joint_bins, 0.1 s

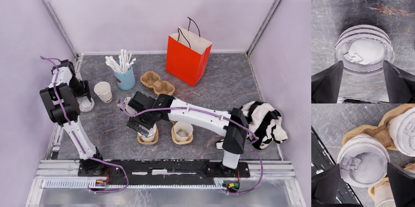R joints 66 104 95 -53 0 1, 164 79 162, 18 43 -89, 92 -40 0, 77. L joints 21 120 95 -62 0 0, 355 437 51, 5 1 -100, 35 -94 0, 63. Camera -172 4 953, 49 3 -87, 1 -100 -3

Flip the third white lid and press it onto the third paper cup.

128 128 127 128 128 128 220 128 128 128 128 128 128 184
